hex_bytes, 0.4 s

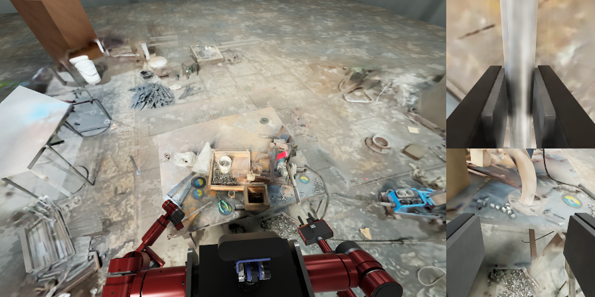R 467 1081 375, -12 41 90, 94 -24 23, 50. L -300 1211 394, 1 100 0, 54 0 -84, 14. Camera 1241, -1 77 64, 100 1 0

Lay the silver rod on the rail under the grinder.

97F5A691FC79798B206B28AE83A43B7C7898822FFF
